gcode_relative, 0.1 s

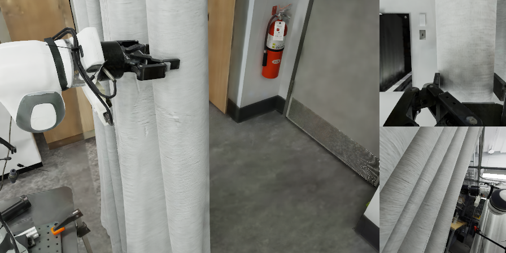R 509 1 617, 96 20 -20, -20 98 0, 75. Camera 331 -636 962, 26 73 -64, 94 -34 0

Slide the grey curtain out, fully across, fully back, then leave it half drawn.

G91 G1 X-3.0 Y18.9 Z0.5 A0.1 B-0.1 C0.1 S34.7
